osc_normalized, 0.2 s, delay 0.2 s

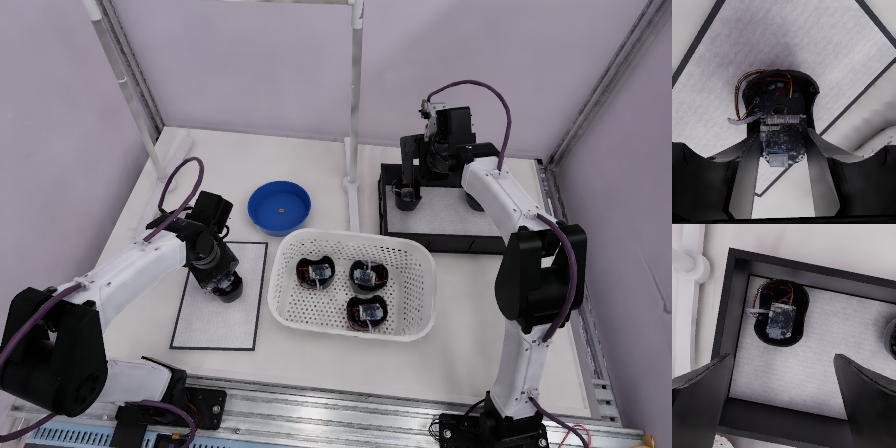R 524 -162 165, 69 18 -70, 26 -97 0, 78. L 258 266 81, 34 19 -92, 69 -71 11, 35. Camera -128 1 874, 56 3 -83, 9 -100 3

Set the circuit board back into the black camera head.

[0.000, 0.000, 0.000, 0.000, 0.000, 0.000, -0.77, 0.015, -0.001, -0.061, 0.015, 0.072, -0.014, 0.47]
